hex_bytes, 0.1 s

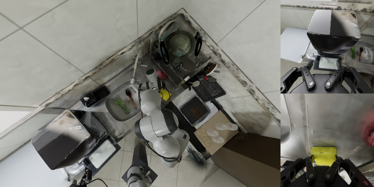R 215 1169 203, 40 87 -31, 61 0 80, 72. L -346 772 -354, -40 86 31, 65 3 76, 90. Camera 1315, 0 99 16, 100 0 0

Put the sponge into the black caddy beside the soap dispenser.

7FC7FE7FE7FF7F8801A61800800800800800800000
